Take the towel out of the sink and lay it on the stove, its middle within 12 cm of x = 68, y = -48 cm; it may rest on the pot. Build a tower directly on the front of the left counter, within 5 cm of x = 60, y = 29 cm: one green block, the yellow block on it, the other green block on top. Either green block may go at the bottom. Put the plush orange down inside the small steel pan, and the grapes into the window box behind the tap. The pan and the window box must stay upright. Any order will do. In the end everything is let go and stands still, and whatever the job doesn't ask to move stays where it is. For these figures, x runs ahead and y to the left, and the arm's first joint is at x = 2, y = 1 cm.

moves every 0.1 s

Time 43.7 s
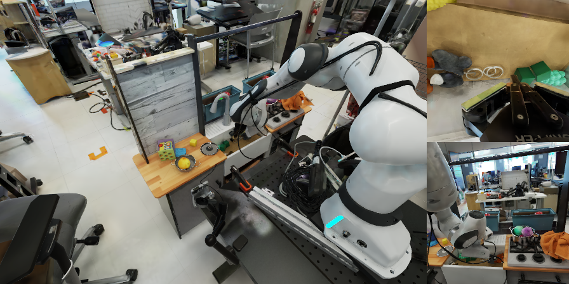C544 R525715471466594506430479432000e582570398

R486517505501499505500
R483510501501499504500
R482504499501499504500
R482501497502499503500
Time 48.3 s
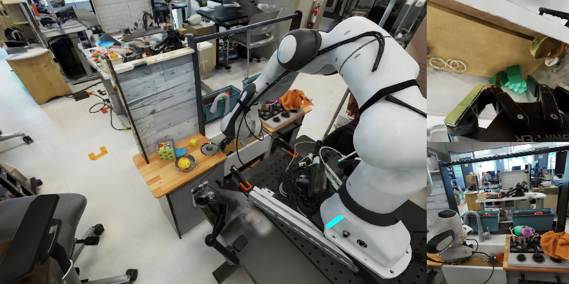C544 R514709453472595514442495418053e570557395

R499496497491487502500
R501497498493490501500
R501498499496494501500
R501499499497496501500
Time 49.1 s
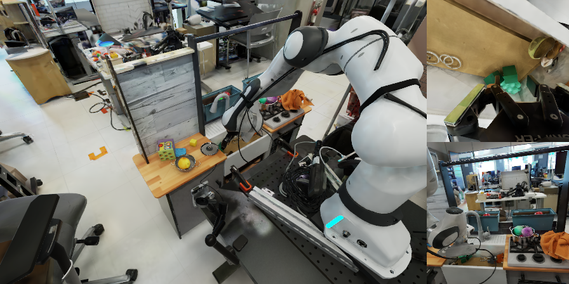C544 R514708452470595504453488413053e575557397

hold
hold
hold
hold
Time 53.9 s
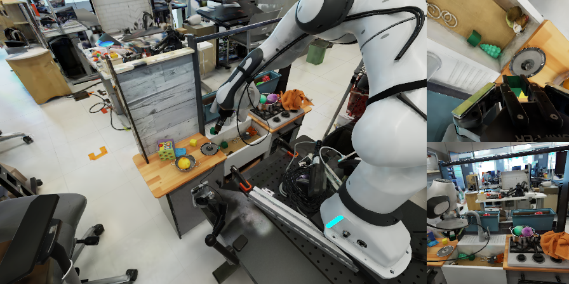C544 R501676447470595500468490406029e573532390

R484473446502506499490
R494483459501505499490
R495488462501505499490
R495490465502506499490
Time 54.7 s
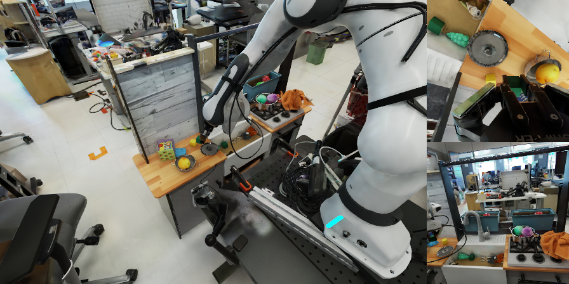C544 R485673427468595505463492407029e561526382

R488489464503506499490
R495489471502505499490
R493489469502505499490
R492489469502505499490
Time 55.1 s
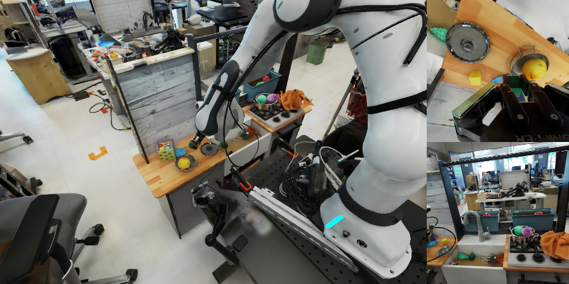C544 R477673418468594507461494408029e553526377

R489489466503506500490
R495489473502505500490
R494489471502505500490
R493489471502505499490
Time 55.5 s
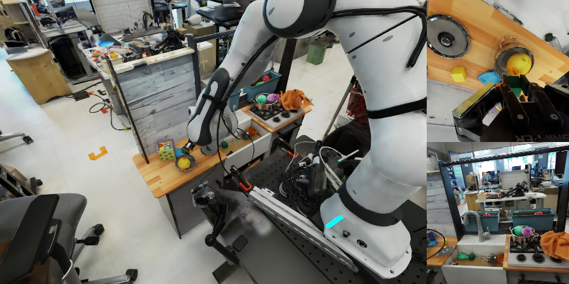C544 R470673410467594509459495409029e546526371

R490490468503506500490
R495489474502505500490
R492491472502505500490
R491492472502506500490
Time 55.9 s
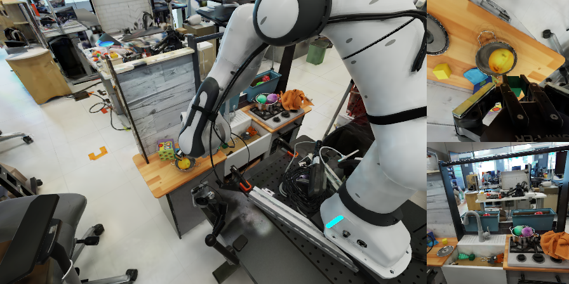C544 R463673401467593512457496410029e539525364

R488493471503506500490
R492493477502505500490
R490501478502505501490
R490510481502506501490
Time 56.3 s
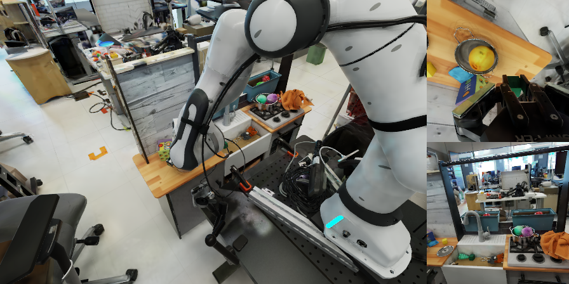C544 R455673390467593515455498411028e532526353

R489518483503507501490
R494529488503507501490
R498534494503506502490
R503535502502505502490
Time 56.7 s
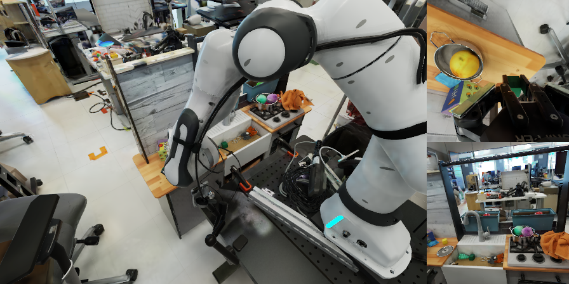C544 R451679384466592518452500412028e526532347

R507531508501505501490
R507524510501504501490
R505517509500504501490
R505513507500503501490
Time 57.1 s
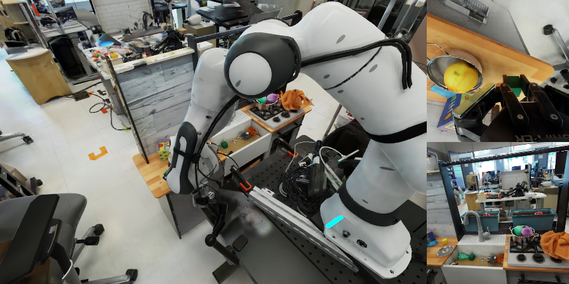C544 R451689385467592520451501413028e523540348

R505510506500503501490
R506509506500503501490
R507508505500503501490
R508508505500503501490
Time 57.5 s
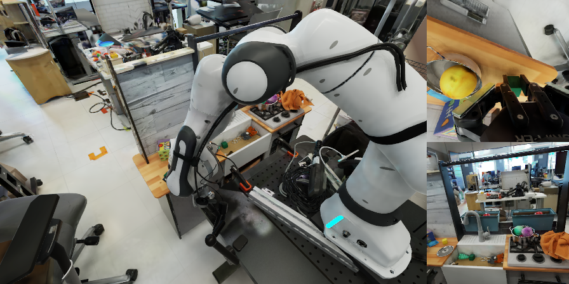C544 R451692385466592520451501413028e522543348

R508507505500503501490
R508504504500503501490
R507502504500503501490
R507500504
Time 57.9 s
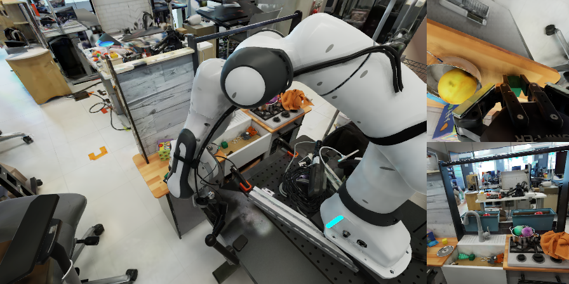C544 R451694385466592520451501413028e522545348

R507498504
R508498504
R508498503
R509498503
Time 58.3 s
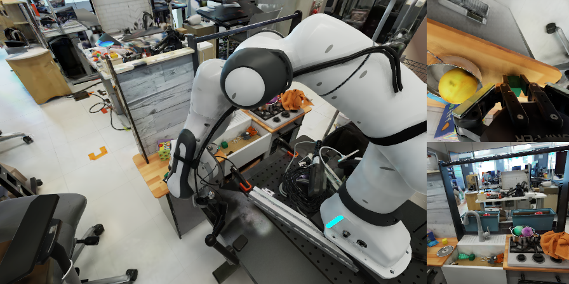C544 R451693386466592521449501414028e522546349

R509499501
R507499500
R504498499
R502497498
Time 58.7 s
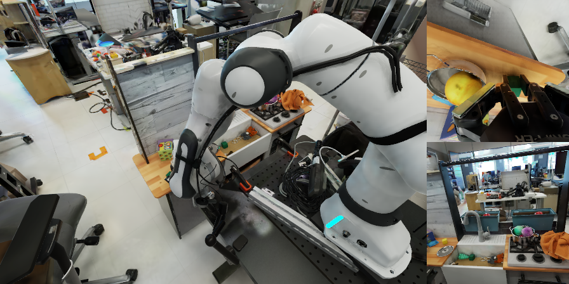C544 R452694387466592522448501415028e522546349

R501498497
R501497497
R501497497
R500498498
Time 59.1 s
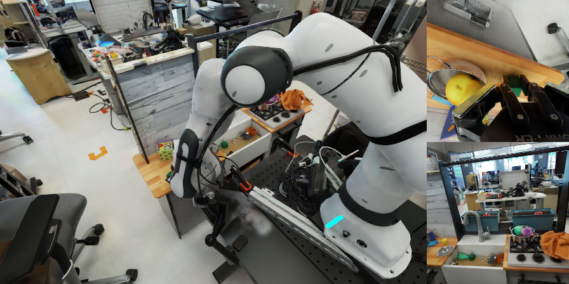C544 R453694387466592521448501414028e522545349

R499498499
R498498499
hold
hold
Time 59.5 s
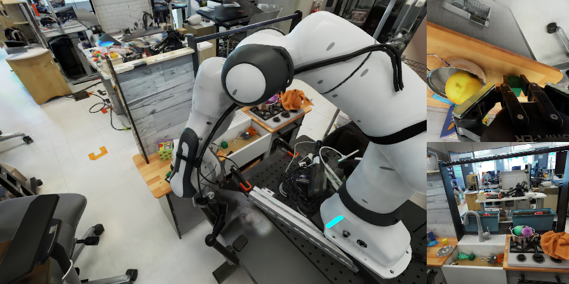C544 R453693386466592521448501414028e522545349

hold
hold
hold
R501501500499500500522
R500501500499500500522
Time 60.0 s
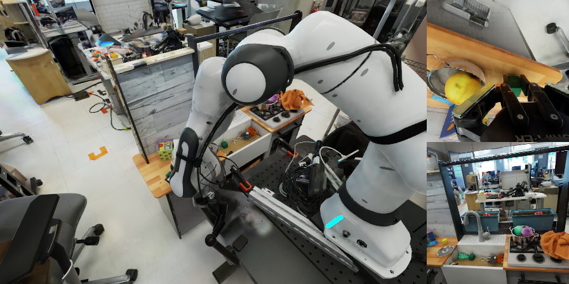C544 R453693386466592521448500414032e522545349

R500501500500500500522
R500501501500500500514
hold
hold
